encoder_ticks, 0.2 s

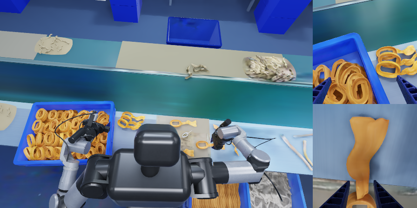R joints -16 -81 39 -94 -81 56 10, 253 -442 15, 0 0 -100, -100 -6 0, 40. L joints 24 37 27 -142 55 59 98, 346 324 218, 79 -20 -58, -28 -96 -5, 103. Camera -83 -14 1275, 47 -1 -88, 1 -100 2
1871,1126,2487,983,1130,2687,2160,40,2319,2473,2352,433,2675,2724,3157,103

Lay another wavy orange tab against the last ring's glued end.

1881,1060,2462,924,1088,2699,2177,40,2319,2473,2352,433,2675,2724,3157,103
